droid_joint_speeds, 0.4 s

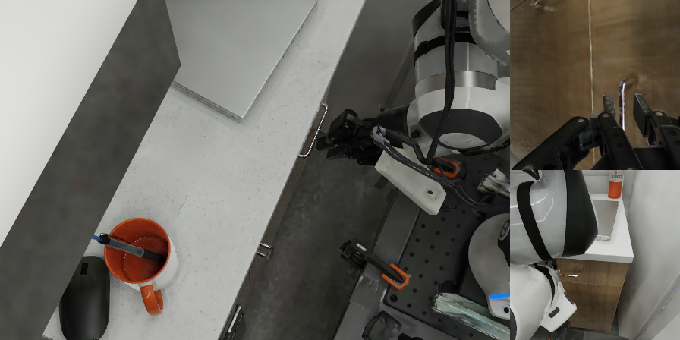R joints 2 8 -21 -170 137 135 -72, 332 -44 95, 66 24 -71, 72 3 69, 21. Camera 294 311 1058, 13 -27 -95, -90 -43 0

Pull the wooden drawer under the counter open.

[0.02, 0.39, 0.11, 0.24, 0.16, -0.17, 0.00, 0.74]
